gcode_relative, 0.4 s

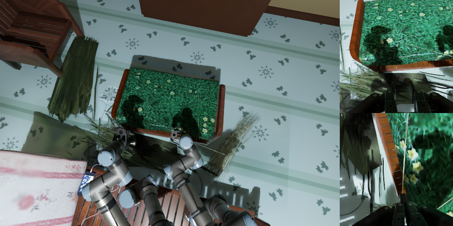R 482 -41 431, 26 -2 -97, 95 -19 26, 2. L 370 301 625, 48 1 -88, 0 -100 -1, 28. Camera 238 12 1696, 30 8 -95, 24 -97 0

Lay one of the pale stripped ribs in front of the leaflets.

T1 G91 G1 X-39.8 Y-12.4 Z-23.4 A-1.9 B-2.0 C9.3 S0.0
T2 G91 G1 X0.0 Y0.0 Z0.0 A0.0 B0.0 C0.0 S28.8
